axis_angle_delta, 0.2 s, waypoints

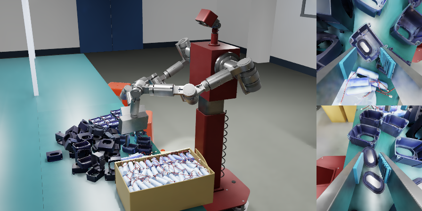R 464 -8 37, 4 76 -65, 100 -4 1, 28. L 541 147 61, 4 -25 -97, -99 -16 1, 42. Camera 943 1681 840, -32 -88 -34, -94 34 0

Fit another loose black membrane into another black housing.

right position: 0.0 0.0 -1.6; rotation: 0.66 0.36 -0.66 0.3; gripper: 2.2
left position: 0.0 0.0 -0.1; rotation: -0.48 -0.87 -0.08 0.2; gripper: 4.2
